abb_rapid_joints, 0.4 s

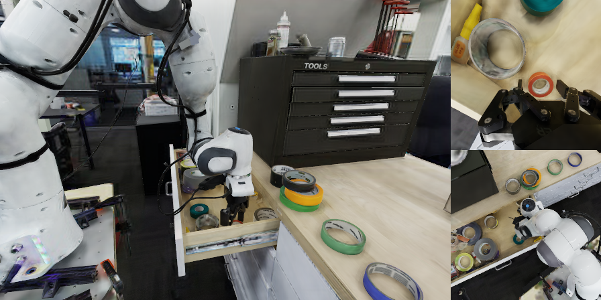R joints 0 39 -2 -130 5 170 56, 498 -20 -138, 0 0 -100, 88 47 0, 70. Camera 181 -546 380, 43 83 -36, 89 -45 2
MoveAbsJ [0.4,39.4,-1.6,-130.5,5.0,170.2,55.8], vmax, fine, tool0;
g_MoveTo 70.2;

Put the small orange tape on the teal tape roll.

MoveAbsJ [0.3,40.1,-1.6,-129.8,5.0,170.3,55.7], vmax, fine, tool0;
g_MoveTo 17.8;
